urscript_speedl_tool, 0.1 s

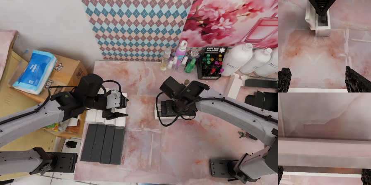R 155 673 165, -2 100 2, 100 2 2, 94. L -67 606 169, 80 60 -1, 0 -1 -100, 65. Camera 728, -1 93 37, 100 1 0

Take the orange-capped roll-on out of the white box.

speedl(in_tool([0.002, -0.001, 0.007, 0.00, 0.00, 0.00]), a=5) # right
rq_move(0) # right
speedl(in_tool([0.000, 0.000, 0.000, 0.00, 0.00, 0.00]), a=5) # left
rq_move(76) # left
